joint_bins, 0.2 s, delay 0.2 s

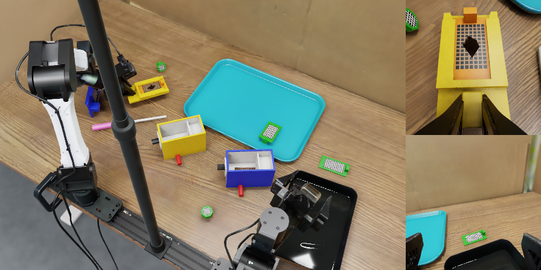R joints 4 1 0 -3 14 7, 243 -279 205, 98 -20 -2, -20 -98 -9, 90. L joints 35 111 60 -26 43 68, 364 367 52, 54 -46 -71, -64 -77 2, 16. Camera -259 -285 1067, 48 29 -83, 51 -86 -1

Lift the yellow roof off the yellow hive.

128 128 128 128 128 128 255 128 132 126 133 128 129 0
